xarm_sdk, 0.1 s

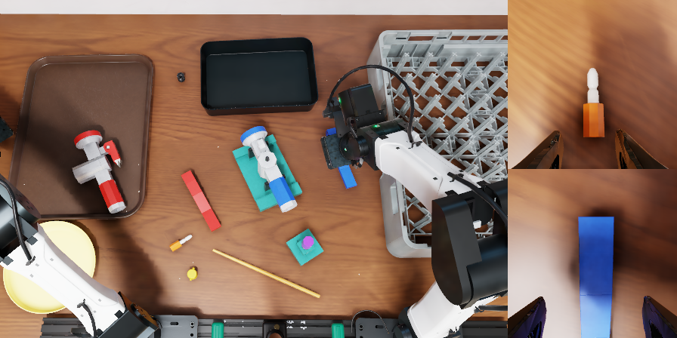R 381 -144 44, 33 8 -94, 28 -96 2, 59. L 437 650 27, 56 42 -72, 60 -80 0, 32. Camera 29 38 898, 34 1 -94, 1 -100 0
right.set_servo_cartesian([380.8, -143.8, 44.1, 179.0, -19.6, 16.4])
right.set_gripper_position(558)
left.set_servo_cartesian([437.4, 649.8, 26.8, 179.7, -44.4, 37.3])
left.set_gripper_position(301)

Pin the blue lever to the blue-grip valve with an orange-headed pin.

right.set_servo_cartesian([378.4, -146.6, 25.5, 179.0, -18.1, 16.4])
right.set_gripper_position(560)
left.set_servo_cartesian([444.2, 654.1, 23.4, 180.3, -45.2, 37.3])
left.set_gripper_position(297)
